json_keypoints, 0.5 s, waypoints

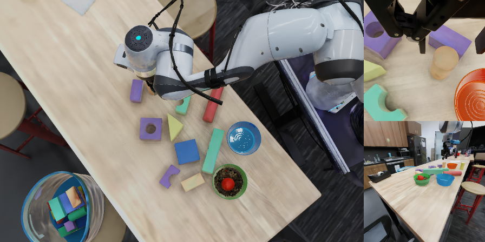R 594 -296 113, 0 -1 -100, 0 -100 1, 67. Camera 668 71 1243, -9 -17 -98, -88 47 0
{"arm": {"points": [594.0, -295.6, 233.0, 594.2, -252.6, 112.7, 594.5, -340.0, 113.2]}}

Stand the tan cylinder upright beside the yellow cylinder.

{"arm": {"points": [591.5, -294.1, 190.3, 591.1, -250.8, 70.0, 591.8, -339.1, 70.6]}}
